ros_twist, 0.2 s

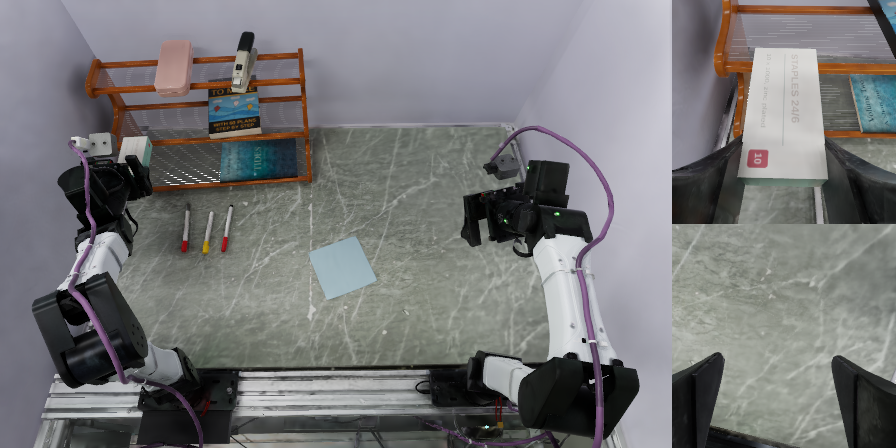R 293 -319 205, 61 17 -77, 27 -96 0, 84. L 438 447 216, 98 8 -20, 8 -100 0, 54. Camera -135 4 952, 50 -1 -86, -1 -100 1

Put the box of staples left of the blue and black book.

right_twist: {linear: {x: -0.001, y: -0.003, z: 0.000}, angular: {x: 0.00, y: 0.00, z: 0.00}}
right_gripper: {position: 0.084}
left_twist: {linear: {x: 0.000, y: 0.000, z: 0.000}, angular: {x: 0.00, y: 0.00, z: 0.00}}
left_gripper: {position: 0.014}
